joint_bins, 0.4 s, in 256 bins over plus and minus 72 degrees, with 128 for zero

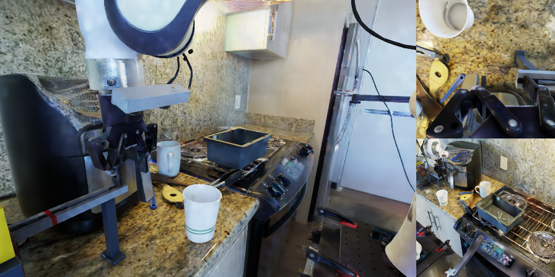R joints 25 20 6 -107 -8 124 34, 541 303 138, 1 -8 -100, -1 100 -8, 56. Camera 205 535 319, 53 -81 -25, -83 -55 3

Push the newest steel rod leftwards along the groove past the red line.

128 128 127 128 128 128 128 165
